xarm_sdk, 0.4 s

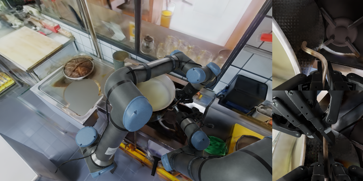R 436 -17 193, 65 61 -45, -1 -59 -81, 9. L 475 -23 193, -32 31 -89, 2 -94 -34, 9. Camera -88 -62 1006, 50 31 -81, 53 -85 0
right.set_servo_cartesian([436.1, -17.0, 192.9, -119.1, -21.9, -34.8])
right.set_gripper_position(90)
left.set_servo_cartesian([474.8, -23.4, 193.1, -159.4, 17.4, 7.4])
left.set_gripper_position(92)

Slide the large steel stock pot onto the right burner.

right.set_servo_cartesian([438.0, -22.6, 201.2, -117.9, -21.7, -34.6])
right.set_gripper_position(0)
left.set_servo_cartesian([475.8, -29.1, 195.4, -159.6, 17.0, 7.4])
left.set_gripper_position(0)
